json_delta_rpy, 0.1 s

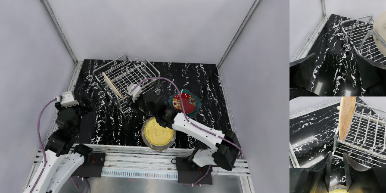R 247 70 279, 51 80 -31, 86 -51 9, 22. L 228 322 290, 95 26 -16, 27 -96 8, 87. Camera -144 -25 994, 51 2 -86, 5 -100 1

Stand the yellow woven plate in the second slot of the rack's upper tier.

{"right": {"position": {"x": -6.1, "y": -4.9, "z": -6.3}, "rotation": {"roll": -2.5, "pitch": -0.5, "yaw": -0.8}}}
